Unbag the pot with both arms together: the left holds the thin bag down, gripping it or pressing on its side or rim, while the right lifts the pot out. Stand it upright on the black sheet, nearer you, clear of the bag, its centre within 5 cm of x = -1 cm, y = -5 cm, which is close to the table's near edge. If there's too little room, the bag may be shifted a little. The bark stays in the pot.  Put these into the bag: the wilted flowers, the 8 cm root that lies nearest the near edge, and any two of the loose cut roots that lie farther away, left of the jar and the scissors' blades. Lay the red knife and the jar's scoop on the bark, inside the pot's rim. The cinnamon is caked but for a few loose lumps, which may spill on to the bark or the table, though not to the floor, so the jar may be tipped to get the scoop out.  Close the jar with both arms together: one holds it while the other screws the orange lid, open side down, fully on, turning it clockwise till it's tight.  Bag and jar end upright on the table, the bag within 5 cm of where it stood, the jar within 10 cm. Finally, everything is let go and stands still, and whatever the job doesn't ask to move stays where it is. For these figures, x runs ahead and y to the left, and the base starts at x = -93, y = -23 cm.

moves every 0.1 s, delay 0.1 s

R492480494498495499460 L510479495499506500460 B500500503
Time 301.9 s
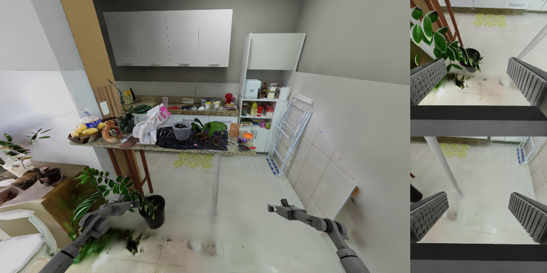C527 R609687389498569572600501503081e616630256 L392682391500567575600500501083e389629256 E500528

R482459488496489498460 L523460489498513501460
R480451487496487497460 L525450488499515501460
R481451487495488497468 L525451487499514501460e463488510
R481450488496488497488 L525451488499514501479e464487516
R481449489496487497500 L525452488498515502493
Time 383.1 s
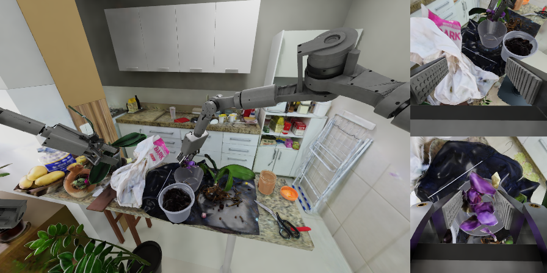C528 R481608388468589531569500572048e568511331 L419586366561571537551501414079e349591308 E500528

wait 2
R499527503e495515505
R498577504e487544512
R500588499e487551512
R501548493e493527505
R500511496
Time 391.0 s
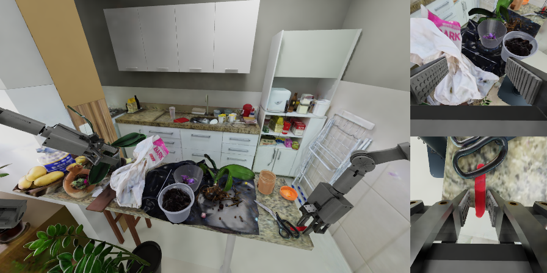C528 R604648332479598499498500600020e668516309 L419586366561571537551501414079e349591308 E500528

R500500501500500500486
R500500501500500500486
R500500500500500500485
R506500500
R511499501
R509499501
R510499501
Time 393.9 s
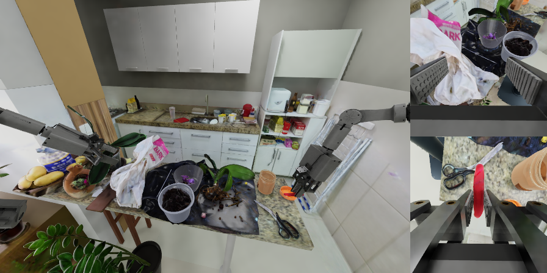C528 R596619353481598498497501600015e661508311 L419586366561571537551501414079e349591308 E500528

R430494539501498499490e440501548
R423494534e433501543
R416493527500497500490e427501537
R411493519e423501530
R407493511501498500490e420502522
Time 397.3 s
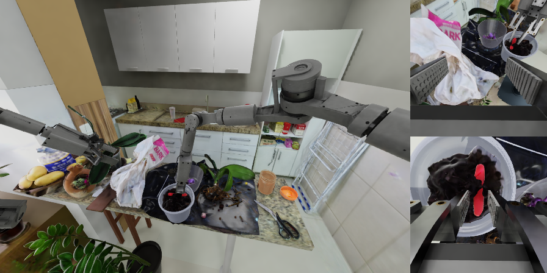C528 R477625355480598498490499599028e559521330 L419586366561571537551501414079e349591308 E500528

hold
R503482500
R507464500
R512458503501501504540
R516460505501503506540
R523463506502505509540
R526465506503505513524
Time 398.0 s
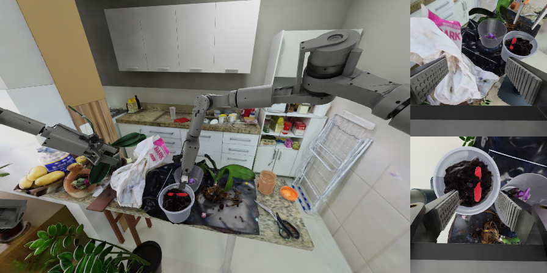C528 R483606356471596501494497600068e573508331 L419586366561571537551501414079e349591308 E500528

R529464506502505514512
R530465506502506513506
R518480504501504507500
R506494502
hold
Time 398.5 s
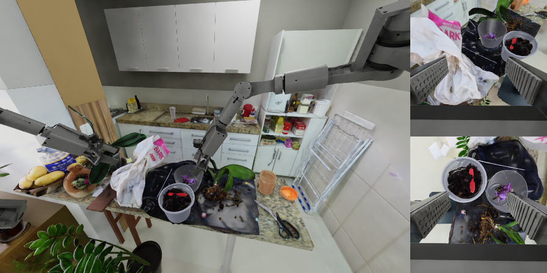C528 R494593359456590507502494600077e597498332 L419586366561571537551501414079e349591308 E500528

hold
hold
R499501498e500501501
R496503494498499501500e501505503
R493506489496497503500e503513507
R490509483494496504500e505521511
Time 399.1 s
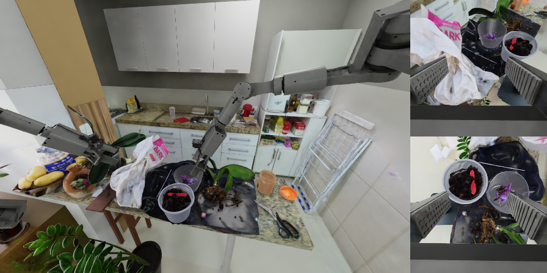C528 R492594357454589503500497600077e598502334 L419586366561571537551501414079e349591308 E500528

R487509478492495505500e506527514
R485508475490494507500e508534516
R485507474489494509500e510540516
R485504475489494511500e513546516
R485500477488494512500e515552514
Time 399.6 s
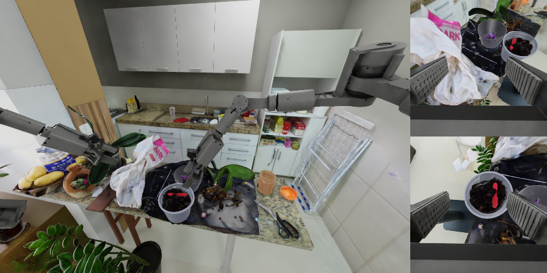C528 R484597343443580482488513598077e602520341 L419586366561571537551501414079e349591308 E500528

R488496481488495514500e516556511
R491493487489497516500e520559507
R496490495489498517500e522563503
R501488504490500518500e523565497
R507488513491503518500e525566492
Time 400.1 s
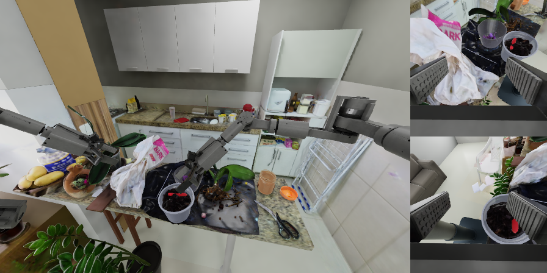C528 R480592338424554464475527593077e612551343 L419586366561571537551501414079e349591308 E500528

R516490522493505518500e527566485
R524493531495507518500e529565479
R534499537496510517500e530562473
R543504542498512515500e532558467
R553511543499514513500e531554462
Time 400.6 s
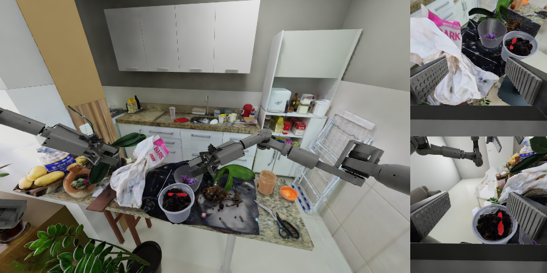C528 R492588352408527471478526594077e625581334 L419586366561571537551501414079e349591308 E500528

R561516543500515511500e531550457
R569523541502516509500e531544453
R574527537503517506500e531538450
R579532530503518503500e530533448
R581533523504517501500e528527447
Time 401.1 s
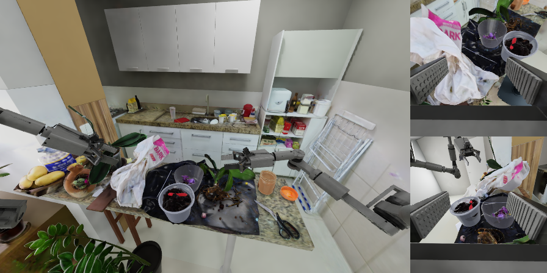C528 R526598374401511500502520598077e641604311 L419586366561571537551501414079e349591308 E500528

R582533516505516499500e526521448
R581531510505516497500e524516450
R577530504504515495500e522512452
R571527499504513494500e519507456
R565524495504511494500e516504460
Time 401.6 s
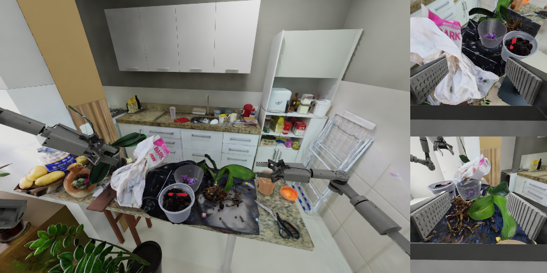C528 R572614380406514531533509594077e655614284 L419586366561571537551501414079e349591308 E500528

R557520492503509494500e514502465
R548516491502508494500e512500471
R538512492502506495500e509499477
R527508493501504496500e506499484
R516504496500502498500e504499491
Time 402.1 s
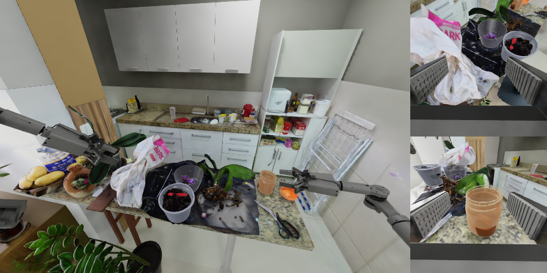C528 R595622377413522544545501589077e660615270 L419586366561571537551501414079e349591309 E500528

R506501499e502499497
hold
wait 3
R486505510e493504508
R457512528e479510525
R449509531e475511529
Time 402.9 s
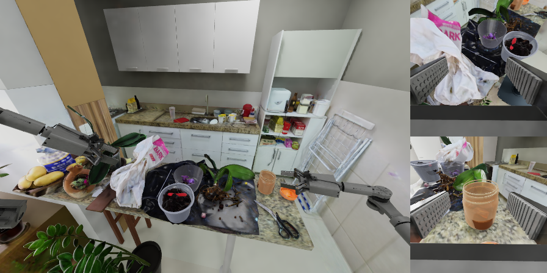C528 R592625380413523544546500589077e660615270 L419586366561571537551501414079e349591308 E500528

R471501515e486506516
R493498504
hold
hold
hold
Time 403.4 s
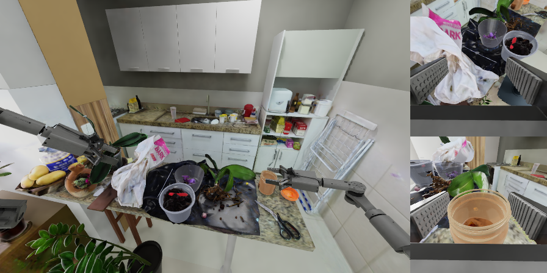C528 R581626385413522543544500590077e654618277 L419586366561571537551501414079e349591308 E500528

hold
R500500500500500500493
R500500500500500500493
R500500500500500500486
R500500500500500500486
R500500500500500500486
R500499500500500500493
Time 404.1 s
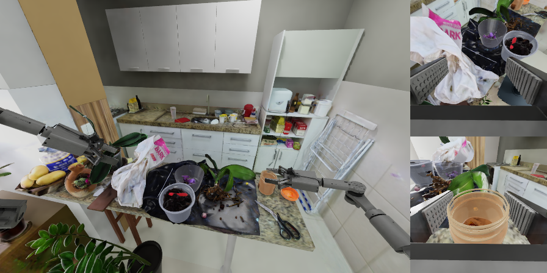C528 R581626385413522543544500590069e654617277 L419586366561571537551501414079e349591308 E500528

R500500500500500500493
R497477496500500500493
R495454493
R491449485494500501490
R486452479487500503490
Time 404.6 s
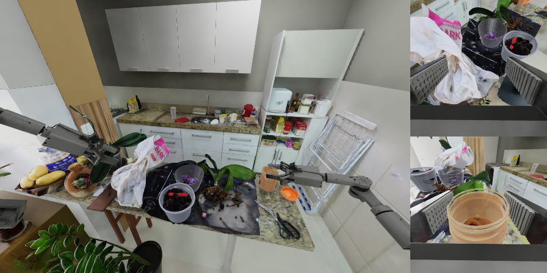C528 R580614383413523543545503589069e658614277 L419586366561571537551501414079e349591308 E500528

R483454475485499504490
R482455474486499504490
R490474485493499501490
R497493496
hold
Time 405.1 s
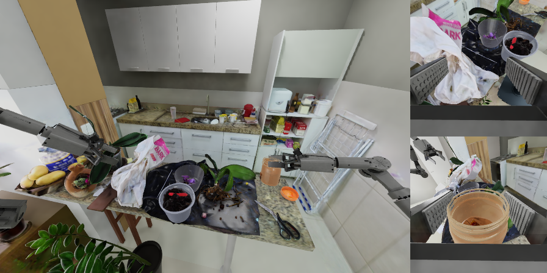C528 R573594373411526537543524587069e668604280 L419586366561571537551501414079e349591308 E500528

hold
hold
hold
hold
R499501501e499501500
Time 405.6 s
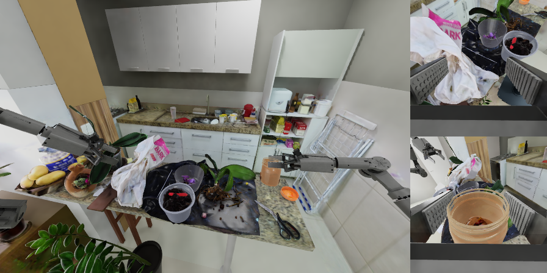C528 R573595373411527537544524587069e668604281 L419586366561571537551501414079e349591308 E500528

R496501502498501501490e498501502
R490502503495501502490e496502506
R484503505493501503490e493502510
R478503506491501504490e491503514
R473503507489501504490e488503517
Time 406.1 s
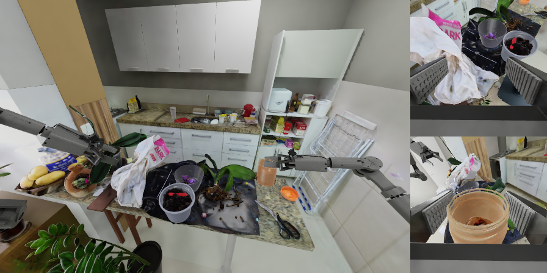C528 R567597375411527536544534583069e665605284 L419586366561571537551501414079e349591308 E500528

R469503507488501505490e486503520
R464503506487501505490e485502522
R459503505486500505490e483501525
R454501504485500505490e480499528
R451502502484500504490e479498529
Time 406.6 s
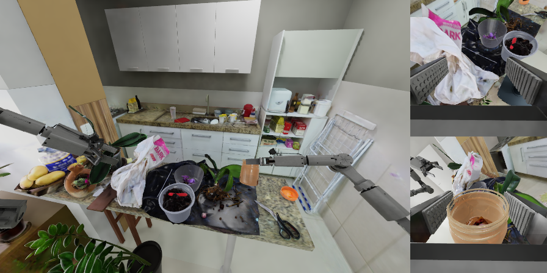C528 R549599378409528532542556571069e658606294 L419586366561571537551501414079e349591308 E500528

R448501499485500503490e477496530
R446500496485500502490e476494530
R444499492485499502490e475492531
R444498489486499502490e474490530
R445498486486500500490e474488530
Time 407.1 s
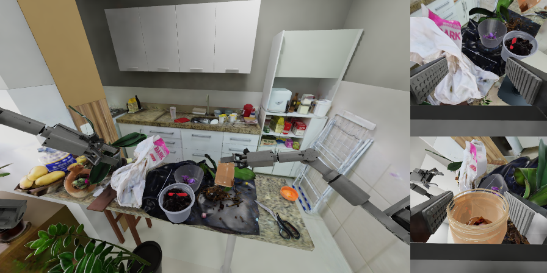C528 R522601376408532523540577550069e646603310 L419586366561571537551501414079e349591308 E500528

R446499484487500499490e473485530
R448498482489499499490e473484528
R451499479490499499490e474482526
R454499479491500498490e475481525
R458500478492500497490e475480523
